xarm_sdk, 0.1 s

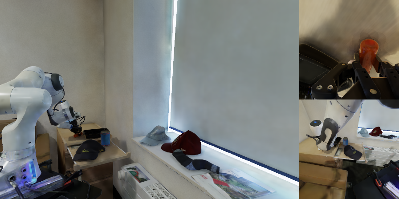R 684 430 12, 43 1 -90, -8 100 -2, 29. Camera -405 -812 516, 89 44 -11, 45 -89 2
arm.set_servo_cartesian([684.3, 429.9, 12.2, -178.6, 25.3, -174.8])
arm.set_gripper_position(288)

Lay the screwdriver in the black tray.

arm.set_servo_cartesian([691.8, 433.1, 57.9, -178.4, 25.2, -175.0])
arm.set_gripper_position(0)
